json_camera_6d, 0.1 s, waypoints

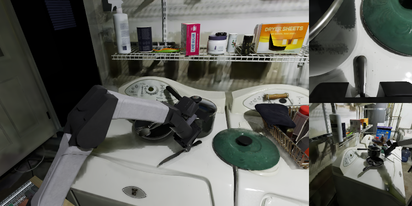R 137 192 700, 52 53 67, 54 41 -74, 9. Camera 542, -5 -86 -50
{"arm": {"position": [0.137, 0.192, 0.700], "rotation": [0.666, -0.743, 0.069, 0.536, 0.413, -0.737], "gripper": 0.009}}

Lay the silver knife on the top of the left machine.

{"arm": {"position": [0.141, 0.190, 0.699], "rotation": [0.671, -0.740, 0.049, 0.513, 0.415, -0.751], "gripper": 0.024}}
